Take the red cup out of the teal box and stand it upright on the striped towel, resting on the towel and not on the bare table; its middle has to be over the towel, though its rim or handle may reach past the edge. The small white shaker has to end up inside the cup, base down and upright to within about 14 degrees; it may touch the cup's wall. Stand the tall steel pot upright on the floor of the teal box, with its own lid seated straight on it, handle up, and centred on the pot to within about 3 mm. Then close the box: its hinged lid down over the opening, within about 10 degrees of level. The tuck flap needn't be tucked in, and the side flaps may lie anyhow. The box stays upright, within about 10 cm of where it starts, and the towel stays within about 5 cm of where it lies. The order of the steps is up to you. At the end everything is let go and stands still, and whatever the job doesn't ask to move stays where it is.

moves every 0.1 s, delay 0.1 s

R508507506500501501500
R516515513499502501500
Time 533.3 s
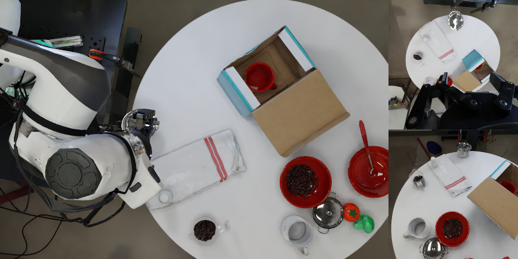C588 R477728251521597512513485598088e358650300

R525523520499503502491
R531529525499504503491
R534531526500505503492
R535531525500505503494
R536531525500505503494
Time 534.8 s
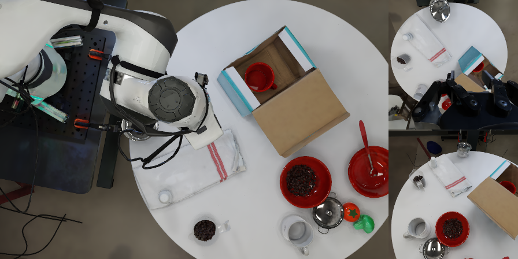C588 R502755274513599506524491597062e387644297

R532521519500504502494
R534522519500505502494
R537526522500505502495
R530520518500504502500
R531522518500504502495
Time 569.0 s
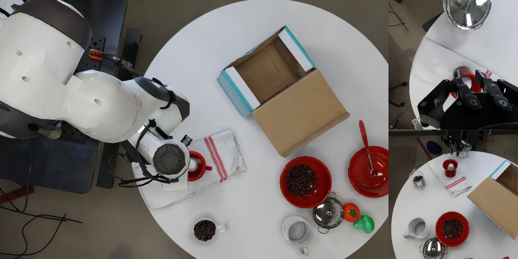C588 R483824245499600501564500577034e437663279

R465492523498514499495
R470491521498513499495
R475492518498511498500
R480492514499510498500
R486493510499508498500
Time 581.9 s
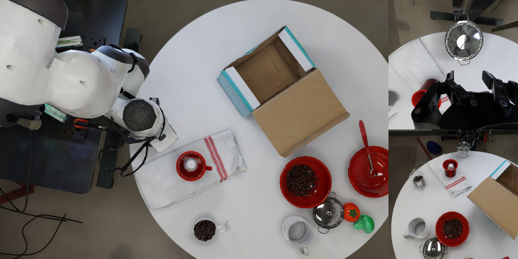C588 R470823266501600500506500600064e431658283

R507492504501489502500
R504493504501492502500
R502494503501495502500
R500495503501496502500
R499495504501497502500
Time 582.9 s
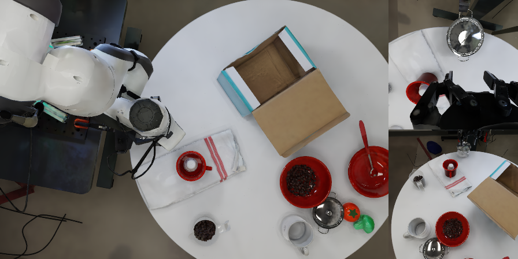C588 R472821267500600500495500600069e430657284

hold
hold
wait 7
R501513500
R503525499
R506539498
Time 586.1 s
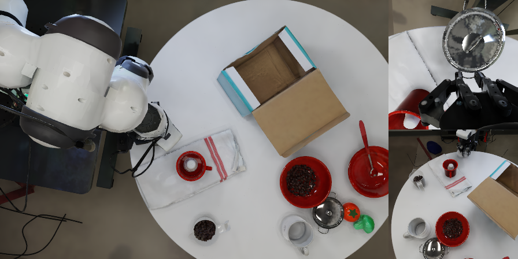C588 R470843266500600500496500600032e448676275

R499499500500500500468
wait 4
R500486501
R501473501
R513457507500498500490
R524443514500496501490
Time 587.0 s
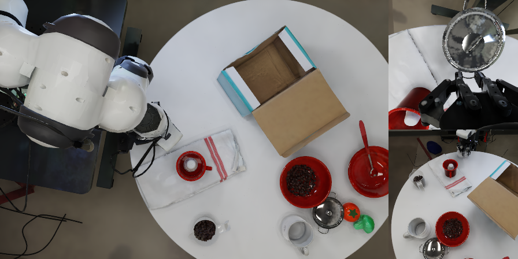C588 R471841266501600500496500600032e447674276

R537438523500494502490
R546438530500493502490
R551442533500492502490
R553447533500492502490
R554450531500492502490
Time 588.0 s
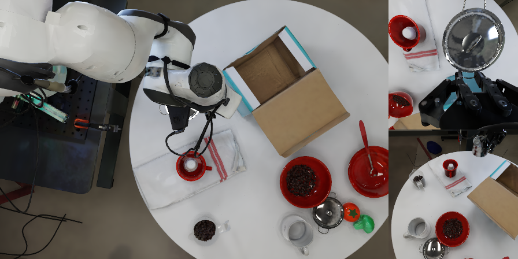C588 R508807284502600499474501597032e432656295

R552463532501493503490
R548470530501493503490
R545478528500493503490
R532489522500495503490
R533495522500495503490
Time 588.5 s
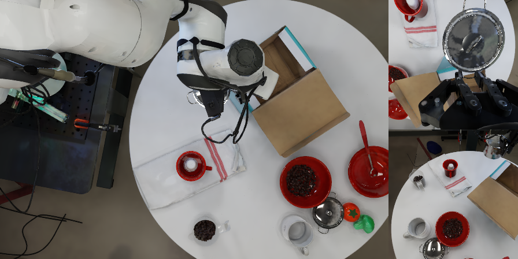C588 R526794293502600500465501594032e433656297

R536498524500494503490
R542497527501493503490
R534498524501494503490
R536497525501493503490
R539497526501492503490
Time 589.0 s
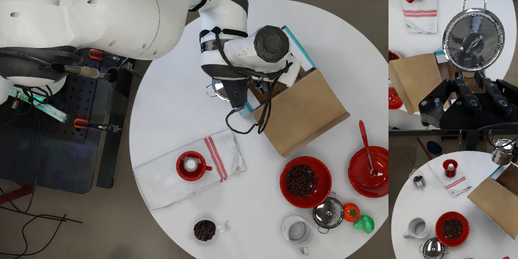C588 R538793299502600499460501592032e439661299

R544496529500492503490
R535497525500493503490
R536497526501493503490
R535497525501493503490
R535496524501493503490
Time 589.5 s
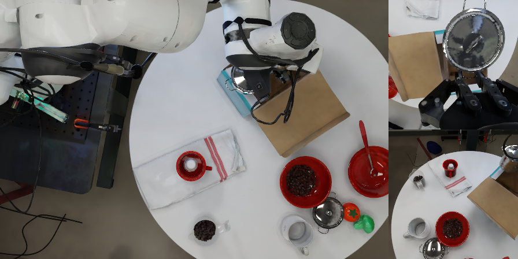C588 R550792305502600499454502589032e446667300

R533496524501493502490
R526497521501494502490
R521498520501494503490
R517498519500495503490
R516497518500495503490
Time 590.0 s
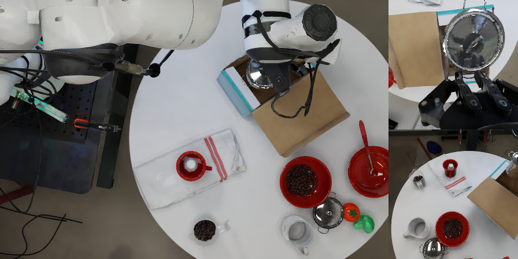C588 R559791309502600499449501586032e451673301

R514497518501496502490
R513496517501496502490
R511496517501496502490
R511496517501496503490
R509496517501496503490
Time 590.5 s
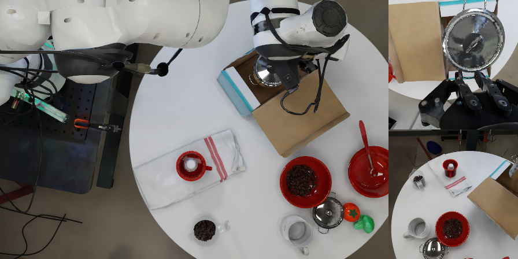C588 R564791311502600499448502585032e454676302

R506497516501496503490
R504497514501497502490
R502497514501497502490
R501497513501497502490
R501496513501497502490
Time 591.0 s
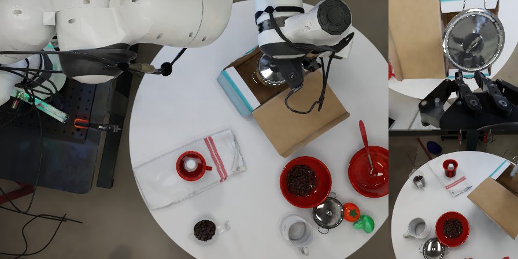C588 R565791312502600499447501584032e455677302

R501497512
R501498509
R500499505
hold
hold
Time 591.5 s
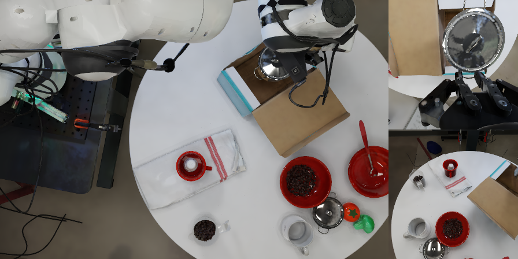C588 R566790315500600499444501583032e456678304

hold
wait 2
R501512500
R501523500500499500490
R502537500
R505547500500498499490
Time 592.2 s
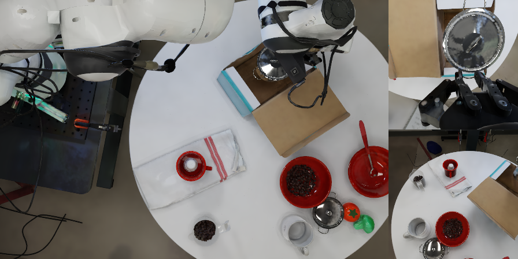C588 R565793315499600500444499583032e457680304

R507538500
R508539500
R508539499
R508529499500500497490
R508534498
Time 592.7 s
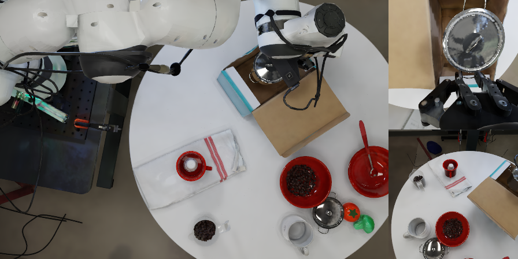C588 R564808316497600500443498582032e461687304

R508538498499500497490
R508530499499500497490
R503532496499499497490
R499533493499499497490
R495536491499499497490
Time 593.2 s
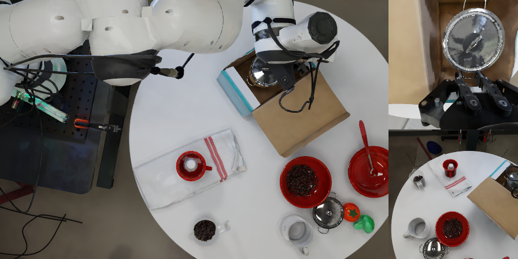C588 R564821315497600501443498582032e464694304

R492537490499500497490
R493528492499500497490
R495524495499500497490
R497520497499499497490
R498518498500499497490
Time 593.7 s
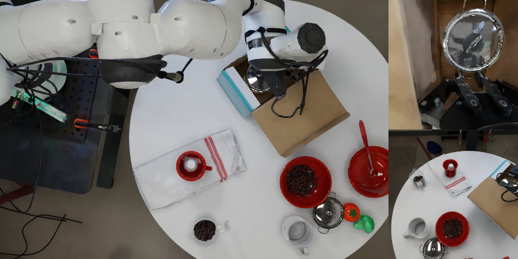C588 R561832313497600500443498582032e466699303

R499517498499499497490
R500515498499499497490
R501513499499499497490
R503508499499499497490
R504508499499500497490
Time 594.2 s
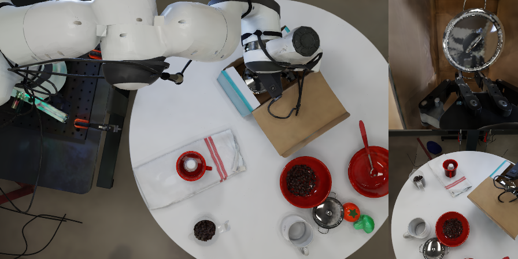C588 R560838313497600501443498582032e467702303

R505508499499500497490
R505509499499500497490
R505510499499500497490
R505508499499500497490
R505505499499500496490
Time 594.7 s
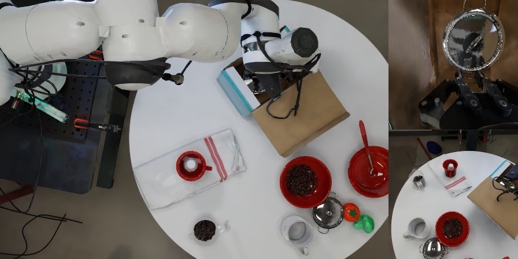C588 R559841313497600501443498582032e468704303

R506503499499500496490
R505501499499499497490
R504501498499499497490
R504501498499499497490
R503501498
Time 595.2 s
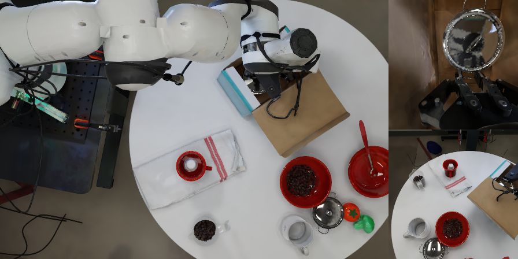C588 R560841313498600501443498582032e468705303

hold
hold
hold
R498501499
R498501500
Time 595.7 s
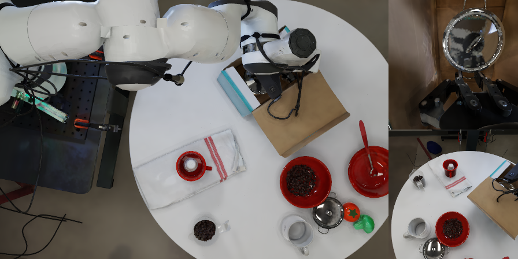C588 R561842312500600500443500582032e468705303

R498500500
R498500500
R498500500
R498500499
R498500499
R498500499
R498500499
R498500499
R498500499
R498500499
R498500500
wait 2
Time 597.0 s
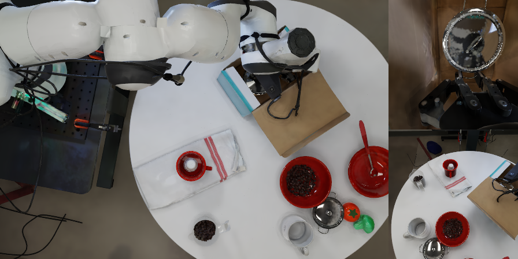C588 R561842312500600500442500581032e468705303

R499499500500501501514
R499499500500501501511
R499499501500501501511
R500499501500500500506
R503497503
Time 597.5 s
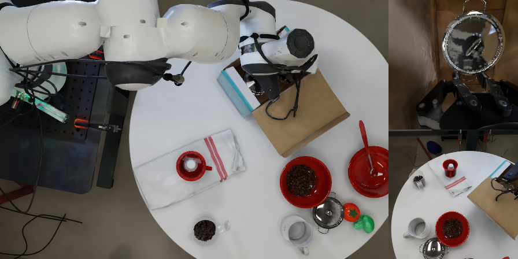C588 R560843312500600500443500582043e468705303

R504496503
R504496502
R503497501
R502498500
hold
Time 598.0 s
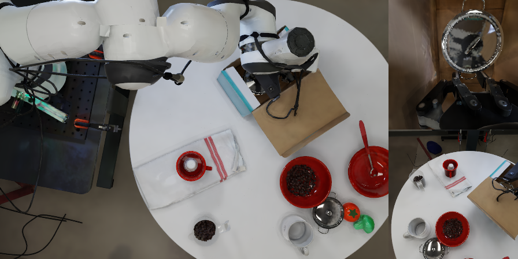C588 R560842312500600500443500582043e468704304

hold
R501492501
R501483502
R501472503
R499465503
R495454502
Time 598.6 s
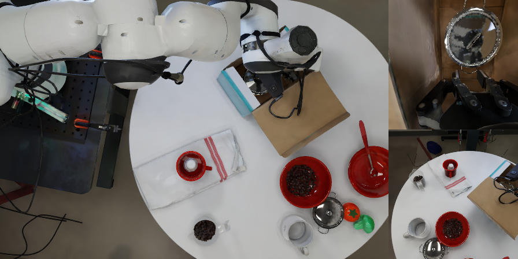C588 R563837312502600500443501582043e467702304

R492444501
R490436500
R488431500
R487439500
R486448501501500503500
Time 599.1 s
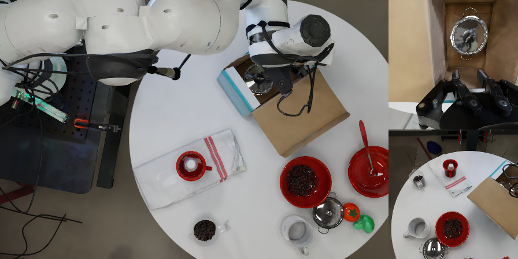C588 R564816312502600499442502582043e462690303

R486469502502500503500
R488486503502500502500
R489498503
R491503503
R493503504
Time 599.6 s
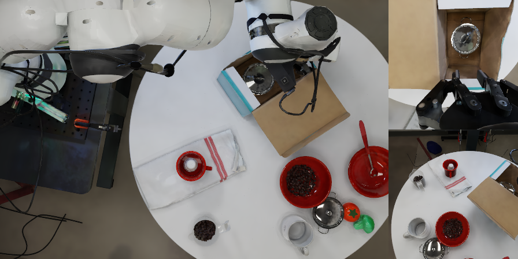C588 R562805311501600498442502582043e458682303

R495502504
R497500503
R498499502
R499498501
hold
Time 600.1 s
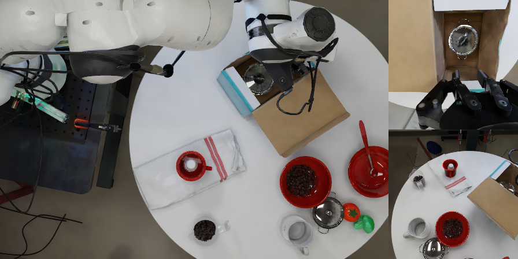C588 R561806312500600499443501582043e458682303

hold
hold
hold
hold
hold
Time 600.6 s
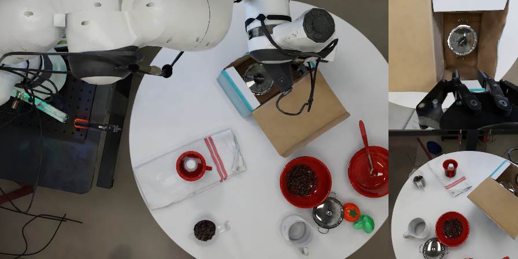C588 R560806312500600500443500582043e458681302

hold
R500490495501500498500
R499479491501500497500
R494479477503500492491
R489482466505499487491
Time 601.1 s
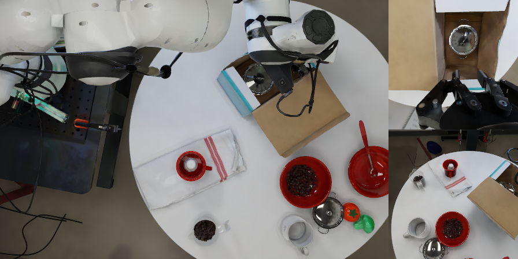C588 R561803311502600501442500582042e456679301

R485490463506499487493
R480496458506499486494
R480498458506498485494
R481498463506498485495
R481497463506498485493
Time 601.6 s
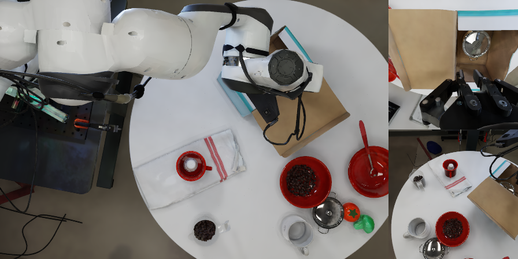C588 R558801295520598509442504581028e450672291

R482496462506498484493
R484496464506498485494
R485497462506498484494
R486497460506498484493
R489499463506498484495
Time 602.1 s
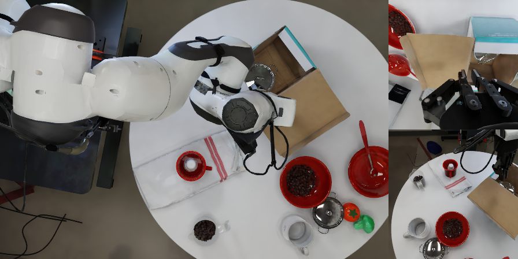C588 R552800280538591518442509581017e442670274

R491501462507498484493
R494503461508499483494
R497503464508499483495
R499508463508499482493
R500512463508499481493
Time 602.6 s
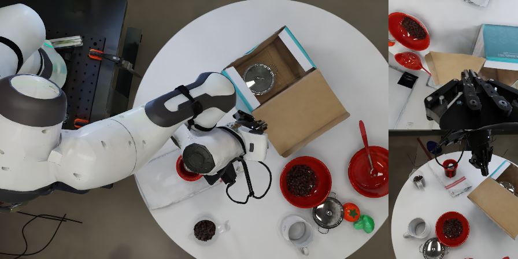C588 R545799264553581525442513580007e428676249

R502513468508499482494
R506525478507499486500
R510535487505500489500
R514536495503500492500
R517542499502500494500
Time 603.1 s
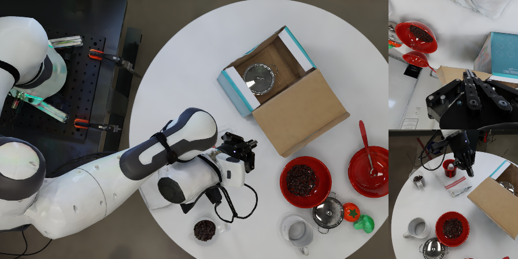C588 R541806253564571531443516581000e415694230

R516547499501500496500
R514546497
R517549499
R519548501
R519539501
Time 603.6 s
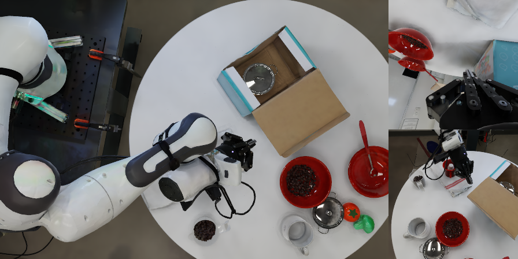C588 R542820254565568533443515581000e417708226

R524529505
R526519507
R527514508
R523512506
R520511504
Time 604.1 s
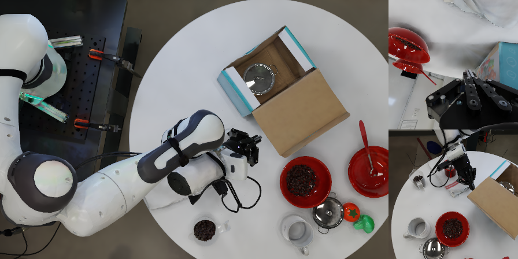C588 R547826258566567534443516580000e422715226

R517512503
R516512502
R515512502
R515512503
R515512503
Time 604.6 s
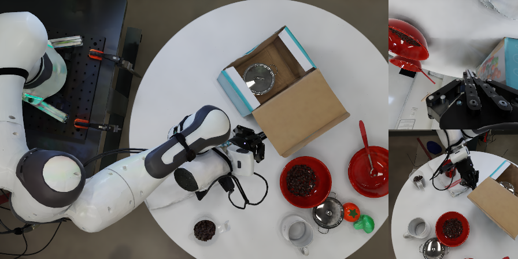C588 R551826260566567534442518580000e425716228

R514512502
R512512500
R510511499
R508511498
R507511497
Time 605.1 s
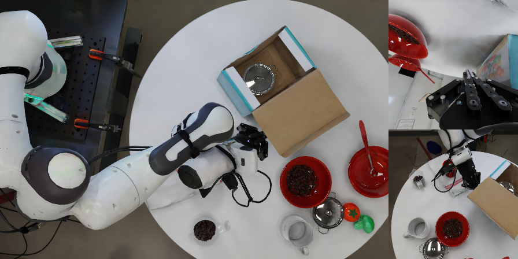C588 R554826261566567534442518579000e428717229

R506511497
R506511498
R506510499
R505507500
R503503500
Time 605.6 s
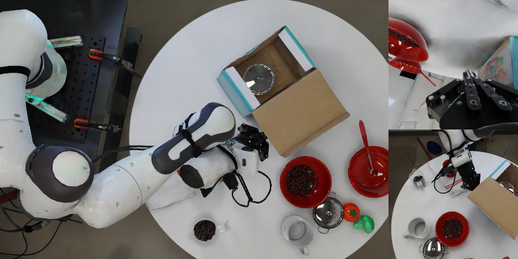C588 R555828261566567533443517581000e429718230

R501501499
hold
R499499499
R498498500
R498498500
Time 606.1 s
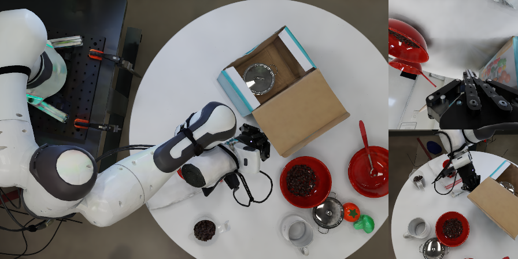C588 R556829260567567532444517581000e430719230

R498499500
R498499500
R498499500
R498499501
R498499501
R499499502
R499499502
R499499502
R499499502
R499498501
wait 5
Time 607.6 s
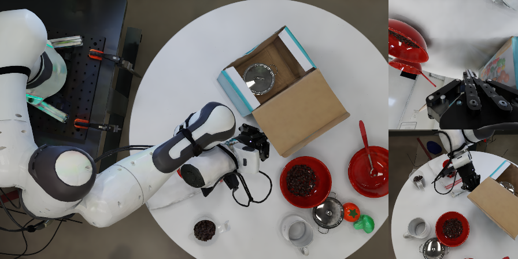C588 R555829261567567532444517581000e429719230

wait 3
R501488498
R503475495
R505459492
R505449490
R501443493
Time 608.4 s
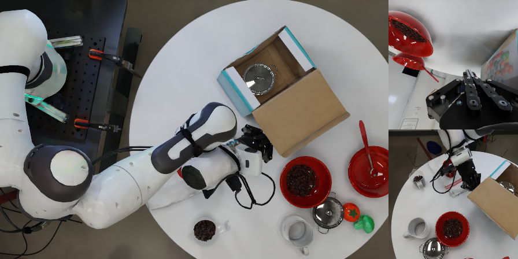C588 R557822259568566532444518581000e428715230

R497441497
R489443508
R482446516501500503500
R474453527501500503500
R469459533500500503500
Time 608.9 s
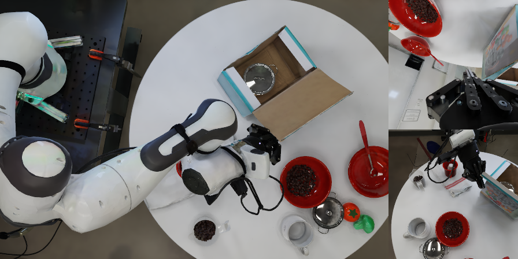C588 R558800260568565533444519581000e424699232

R466470536500501503500
R466478536499502503500
R471486528499503503500
R472494528499503502500
R473498528499503501500
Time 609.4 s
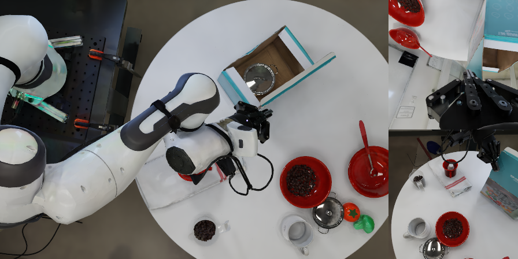C588 R547790274566566535442517580000e419687235

R477500524499503501500
R477506525499503501500
R478511525499503500500
R482512521499503500500
R485517521499503500500
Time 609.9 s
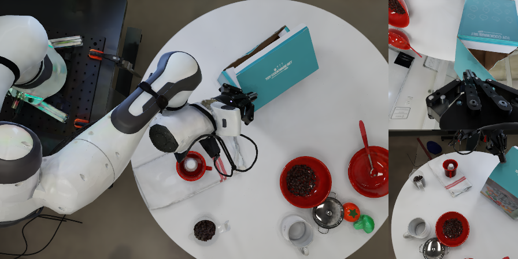C588 R537792286566567535441516579000e419686236

R488522520499503500500
R492528517500503500500
R494531515500503499500
R498533511500503499500
R500534509
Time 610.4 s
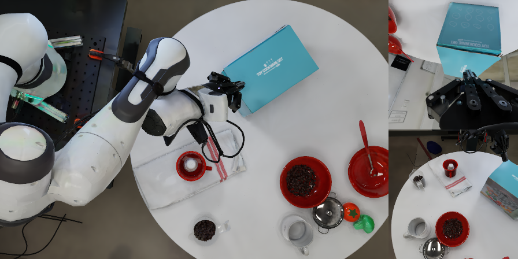C588 R531800294565568534442515580000e422689236

R501514504
R503495500499501497500
R502470495498501497500
R499453492498500497500
R494449491
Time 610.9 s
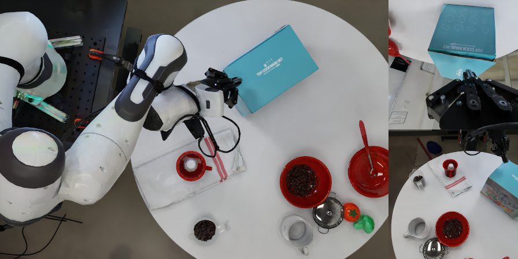C588 R530801296566567534443515581000e424692235

R490454491
R490471492498500502500
R493486494498501503500
R496495496498501503500
R499498497
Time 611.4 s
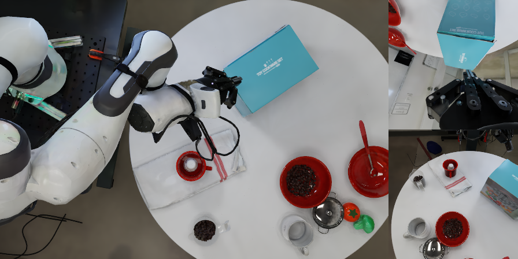C588 R527788294568566533443517581000e416681237

R502499497
R503498497
R503498497
R504498497
R504499498
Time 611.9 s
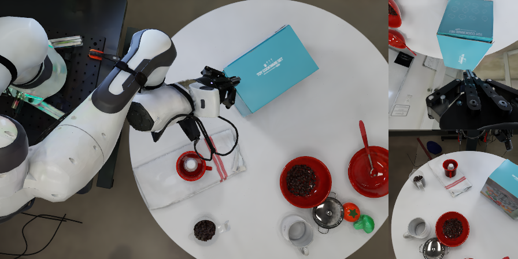C588 R527788294567567533443517581000e415679239

R503500498
R503501499
R502501500
hold
hold
